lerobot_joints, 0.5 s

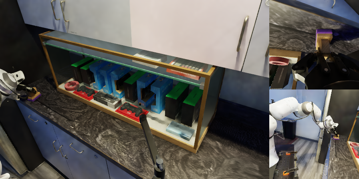R joints 36 64 -23 -63 -15 151 58, 835 284 54, 58 -18 -79, 28 96 -1, 23. Camera -252 -552 793, 83 8 -56, 6 -100 -6
{"j1.pos": 36.3, "j2.pos": 64.3, "j3.pos": -22.9, "j4.pos": -63.4, "j5.pos": -14.9, "j6.pos": 151.5, "j7.pos": 57.5, "grip.pos": 26}

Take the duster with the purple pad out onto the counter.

{"j1.pos": 36.2, "j2.pos": 64.3, "j3.pos": -22.6, "j4.pos": -63.2, "j5.pos": -14.9, "j6.pos": 151.4, "j7.pos": 57.5, "grip.pos": 6}
